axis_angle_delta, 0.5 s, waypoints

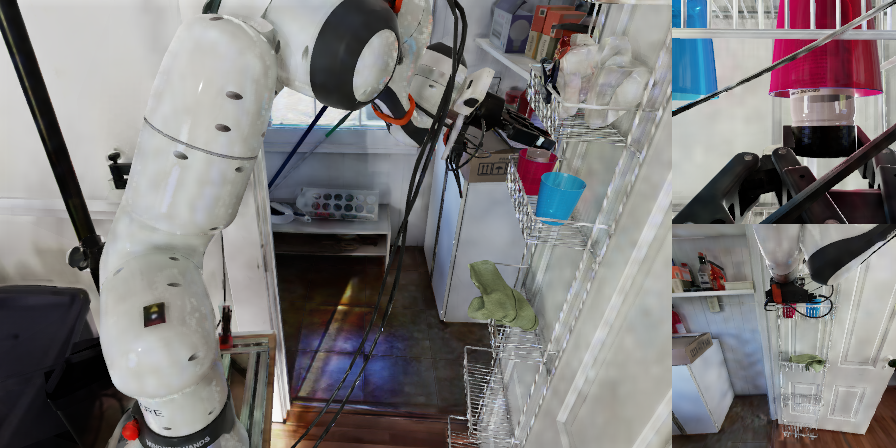R 664 416 359, 90 -24 -37, 26 97 0, 45. Camera 179 -369 669, 6 84 -54, 100 -7 1

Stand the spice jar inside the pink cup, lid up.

position: -0.2 0.3 -0.2; rotation: 0.03 0.89 0.46 1.5; gripper: 0.4
